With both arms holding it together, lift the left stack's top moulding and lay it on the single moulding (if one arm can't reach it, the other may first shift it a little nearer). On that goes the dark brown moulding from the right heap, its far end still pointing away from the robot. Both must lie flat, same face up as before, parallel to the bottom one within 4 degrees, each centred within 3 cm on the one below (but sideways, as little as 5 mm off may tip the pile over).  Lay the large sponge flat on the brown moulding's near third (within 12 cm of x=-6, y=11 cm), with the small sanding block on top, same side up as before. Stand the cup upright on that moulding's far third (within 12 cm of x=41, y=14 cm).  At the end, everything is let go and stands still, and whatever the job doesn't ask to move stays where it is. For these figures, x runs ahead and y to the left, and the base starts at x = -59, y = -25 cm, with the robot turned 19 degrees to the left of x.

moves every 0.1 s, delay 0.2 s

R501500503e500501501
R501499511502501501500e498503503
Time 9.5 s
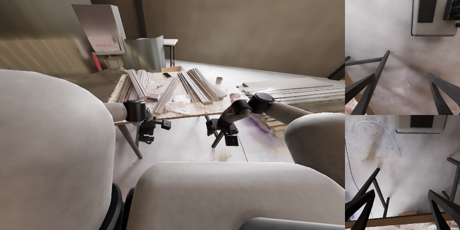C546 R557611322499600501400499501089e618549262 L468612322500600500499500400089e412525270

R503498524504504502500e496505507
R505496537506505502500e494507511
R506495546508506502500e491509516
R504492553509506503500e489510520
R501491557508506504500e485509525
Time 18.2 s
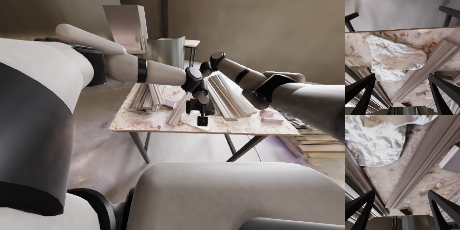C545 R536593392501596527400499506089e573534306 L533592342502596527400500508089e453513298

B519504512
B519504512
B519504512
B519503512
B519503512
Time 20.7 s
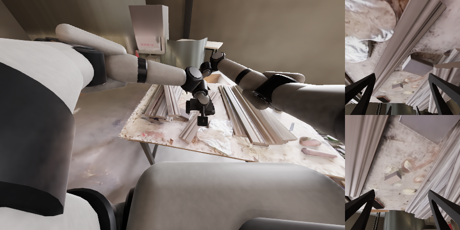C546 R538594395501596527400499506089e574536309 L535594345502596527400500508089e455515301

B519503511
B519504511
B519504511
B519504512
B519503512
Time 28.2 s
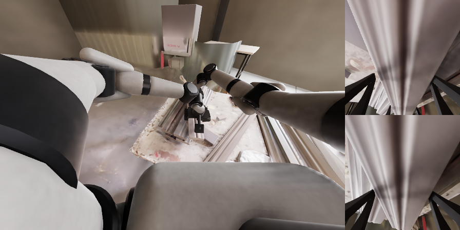C546 R537612394503596527400501506083e569545308 L534612344504596527400502507084e455526302

R499498501500500501482 L498501500500500501482
R499499501500500501482 L498501500500500501482
hold
L498501499
hold
hold
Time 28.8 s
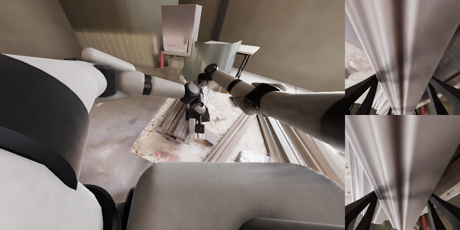C546 R537612394502596527400500506078e570545308 L534612344502596528400501507078e456526302

R499493500 L499495499
R500488499 L500489499
R500484499 L500483500
R501485501 L501485503
R503483500502502499490 L501484502501501499490
R506484497501504499490 L501484498500503499490
R506483496501504499490 L500484498501503499490
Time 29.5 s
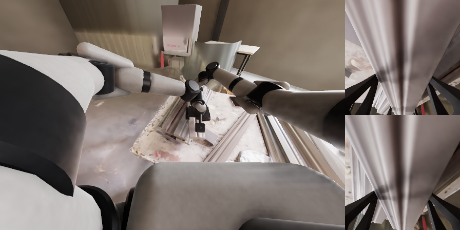C546 R537609393501597526400499507078e571544308 L534609343502596527400500508078e455524301

R509486495502505499490 L500488498501504499490
R511491493501506498490 L501492496501506499490
R514495492501507498490 L502495494501507499490
R512496493501506499490 L501496497501505499490
R512497492500506499490 L501495496501505499490
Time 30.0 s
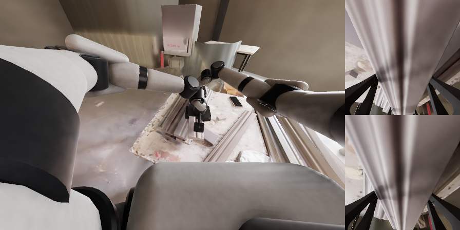C546 R541606390503597526401499515078e580543305 L533605340503597526401499515078e454521300

R512497491500507498490 L501496495501506498490
R513497490500507499490 L501496495501507498490
R512498491500506499490 L501496496501506499490
R512497491500506499490 L502496496501506499490
R512498489500507499490 L501496495501506499490
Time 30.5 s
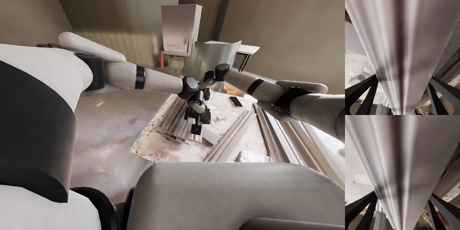C546 R545605385506596526403499525078e588543300 L533605337506596526403499526078e452520299

R513498488500507499490 L501496495501506499490
R512498490500506498490 L502496496501505499490
R512498491500506498490 L502496497501506498490
R512498490500507499490 L501496497500506499490
R513498488499507499490 L501496496500507499490
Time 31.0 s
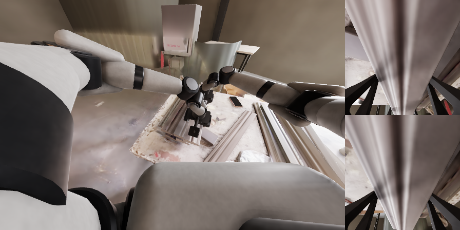C546 R551605380509596525407499536078e596542295 L532605334509596525407499536078e451519298

R512498489499506499490 L503497496501506498490
R512497490500506499490 L502497497501505498490
R511498488500506499490 L501497496500506499490
R512498487500507499490 L502497496500506499490
R511497489500506499490 L502497497500505499490
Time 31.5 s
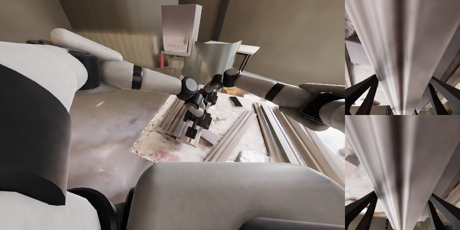C546 R555606376511596524411499545078e600541292 L533605331512596524411499545078e451519298

R510498489499506499490 L502497497500505499490
R511498489499507499490e507488492 L502497496500506499490
R511497488500507499490e507487491 L502497496501507499490
R511494491501507499490 L502497499501506499490
R511494491500506499490 L502496499501506499490
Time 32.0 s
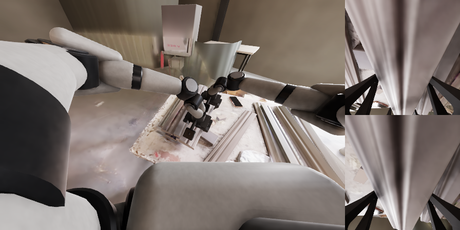C546 R560607370514597522416500554078e605538287 L533606328514597521416500554078e451518298

R510496490500506499490 L503496498501506499490
R510495491500506499490 L503496499501505499490
R510496490500505499490 L503496499501505499490
R509496492500505499490 L503496499500504499490
R508497493499504499490 L503496499500504499490
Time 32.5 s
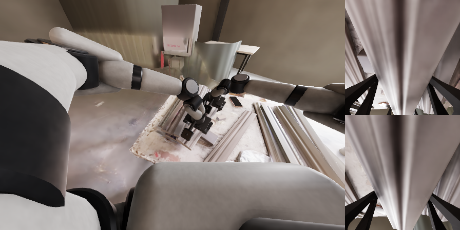C546 R564607366516596521422499562078e608535283 L533606326516596521422500563078e451518298

R508497493500504499490 L504496499500504499490
R508496493500504499490 L504497499500504499490
R507497493499504499490 L503497499500503499490
R506497494499503499490 L503497500500503499490
R506497495500503499490 L503497500500503499490
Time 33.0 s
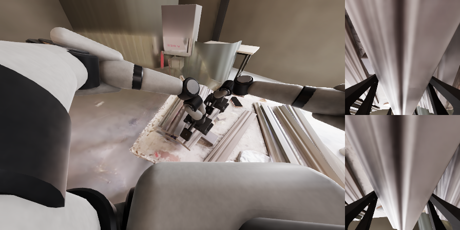C546 R567607363517596520425499566078e610534281 L534606325517597520425500567078e451518298

R506497495500503499490 L503497500501503499490
R506497494500503499490 L503497500
R505498494499503499490e500491497 L503497500500503499490
R504498496e499492499 L502497500
R503495498 L502497502
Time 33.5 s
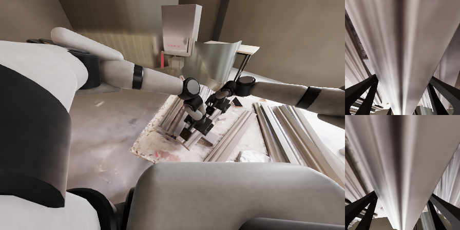C546 R569606361518596520428499569078e611533279 L534606325518596519428500570078e451518298

R504496497500502499490 L503497503501502499490
R504496496500503499490 L503497502501503499490
R505498494500503499490 L503497501
R505499494499503499490 L503498499500502500490
R506499494499503499490 L503499499500503499490
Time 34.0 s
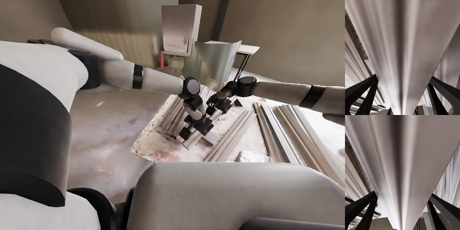C546 R570606360519596519430499571078e611531278 L534606325519596519430500572079e451518298

R505499495 L502499500
R504498496 L502498501
R502498497 L502498500
R502499497 L502498500
R502499497 L502498500
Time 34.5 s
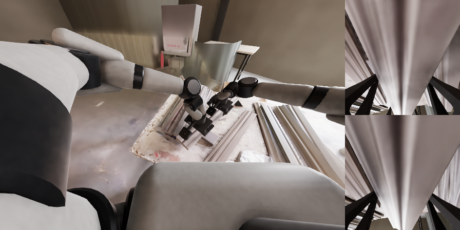C546 R571606359519596519432500573078e611530277 L534606324520596518432500573079e451519298

R502499497 L502499500
R501499497
R500500498
hold
hold
hold
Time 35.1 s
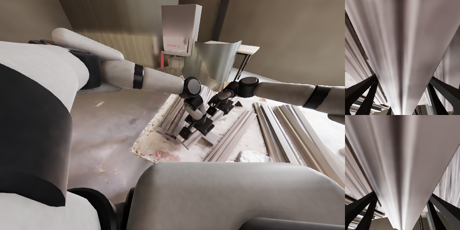C546 R572606358520596518432500573078e612530276 L535605324520596518433500574079e452519298

R503500495 L504501496
R507502491 L508502492
R509503490 L510503489
R509504490 L509505490
R506503492 L506504493
R507503492 L506504493
R507504491 L508504491
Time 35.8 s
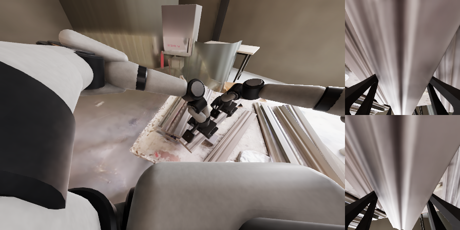C546 R576606354521596518433501574078e613528273 L538606320521596517433501574079e453519299

R509504490 L509505490
R509505490 L509505490
R509505489 L509505490
R509505489 L509505490
R508504491 L508505491
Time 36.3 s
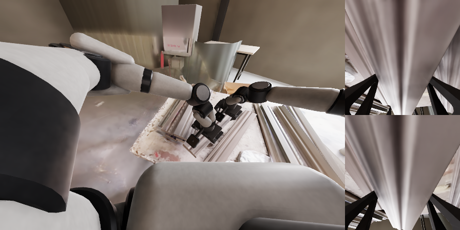C546 R580608349521596518433501574078e615525268 L543607316521596517433501574079e456520300

R507503492 L508505491
R508504491 L509505491501498501490
R509504490 L509505490
R509504489 L509505490
R509504489 L509505490
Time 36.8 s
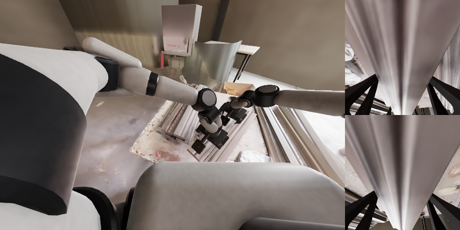C546 R585609344520596518432500574078e616523264 L547608311521596518433501574079e459522302

R509504490 L509505489
R507504491 L508504491
R507504491500499500490 L508504491
R508504490 L509505490
R509504489 L509505489
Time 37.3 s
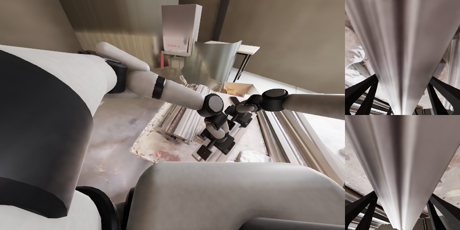C546 R589610339520596518432500574078e617520259 L552610306521596518433501574079e463524303

R508505489 L509505489
R508504489 L509505490
R509504489 L509505489501498501490
R507504492 L508504490
R506507492 L506507491
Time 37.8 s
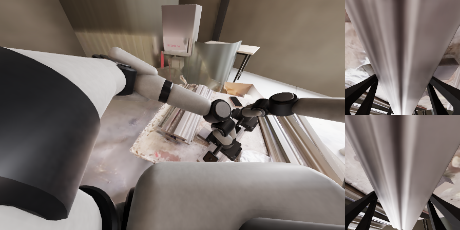C546 R594612334520596518432501573078e618518254 L557611300521596518433501574079e467526305

R506510492 L506510492
R508511491500499501490 L508512491
R507509494 L507509495
R504511498 L503511499
R501515500 L500515501
